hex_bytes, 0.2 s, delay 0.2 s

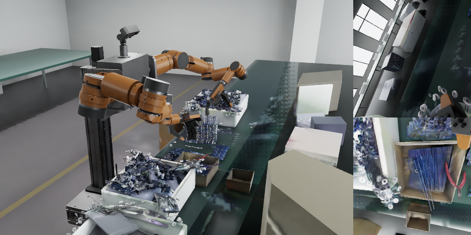R 60 731 1664, 10 98 -17, -90 2 -43, 39, tips -96 -77 146, -96 -115 150, -72 -132 149, -38 -90 41, -19 -109 34. L 346 741 2203, 73 64 -26, -59 37 -72, 151, tips -95 46 167, -183 208 115, -160 232 110, -37 90 43, -18 109 35. Camera 901, 0 34 94, 100 0 0

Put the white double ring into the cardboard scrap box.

7907ED7978417D17AFCEF8007F37F280B80F7FA8008017FE800800800800800800800800800800800800000800800800800800800800800800800800800800800800
